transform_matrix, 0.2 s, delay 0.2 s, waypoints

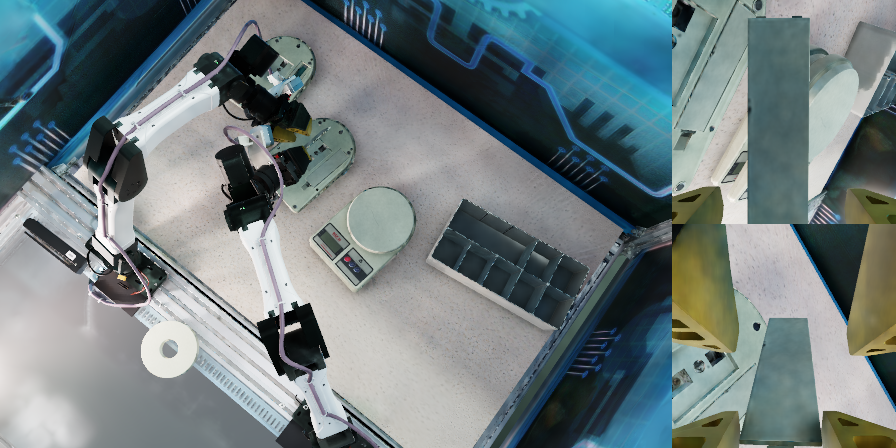R 403 115 161, 87 1 -50, 43 -53 73, 28. L 439 140 166, 14 -75 -64, 39 -55 74, 46. Camera 138 -195 1281, 17 13 -98, 62 -79 0
right matrix: 0.255 0.427 0.867 0.403 0.849 -0.529 0.011 0.115 0.463 0.733 -0.497 0.161; gripper: 0.028
left matrix: 0.911 0.387 0.143 0.439 0.354 -0.554 -0.754 0.140 -0.213 0.737 -0.642 0.166; gripper: 0.046

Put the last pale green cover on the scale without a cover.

right matrix: 0.266 0.428 0.863 0.403 0.844 -0.537 0.006 0.115 0.466 0.727 -0.504 0.162; gripper: 0.023
left matrix: 0.907 0.389 0.161 0.445 0.371 -0.556 -0.744 0.126 -0.200 0.734 -0.649 0.148
